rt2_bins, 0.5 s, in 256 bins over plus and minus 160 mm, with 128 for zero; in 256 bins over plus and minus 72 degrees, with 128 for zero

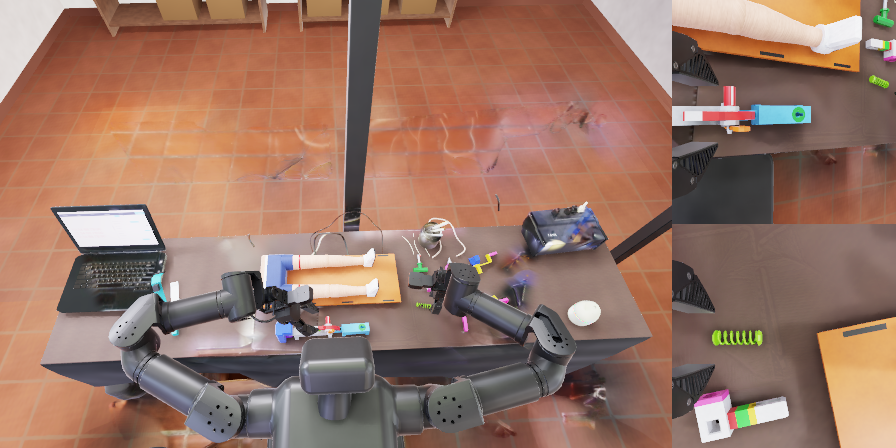R 374 -378 54, 1 0 -100, 98 -20 1, 49. L 298 56 139, 0 -51 -86, -100 -1 0, 55. Camera -82 -1 1339, 53 -2 -84, -4 -100 0

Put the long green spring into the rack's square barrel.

0 129 127 106 128 128 128 187 128 128 128 128 128 128 124
